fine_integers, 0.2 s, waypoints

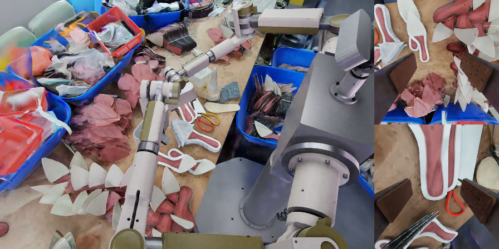R 511 -188 60, -15 -20 -97, -68 -69 25, 73. L 463 167 280, 0 0 -100, 5 100 0, 69. Camera 175 547 1073, 24 -53 -81, -91 -41 0
51091,-18812,5951,26800,-10983,-948,7288,46316,16700,27961,771,31390,-43,6850

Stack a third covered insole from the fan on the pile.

49853,-18253,3837,26593,-10703,-1282,7393,46318,16674,27944,778,31388,-41,6756
